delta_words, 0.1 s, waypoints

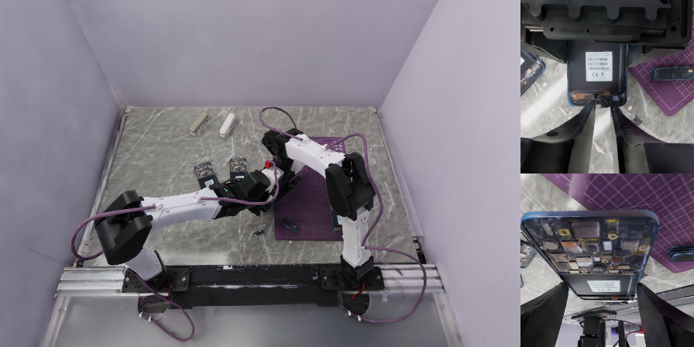R 58 890 461, -9 99 -12, 73 -1 -69, 71. L 24 853 413, 46 72 52, 75 0 -67, 18. Camera 954, 2 85 52, 100 -3 0

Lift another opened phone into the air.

R down 1 near 1 tipaway 0 close 41 L down 27 tipnear 1 tipleft 1 open 1
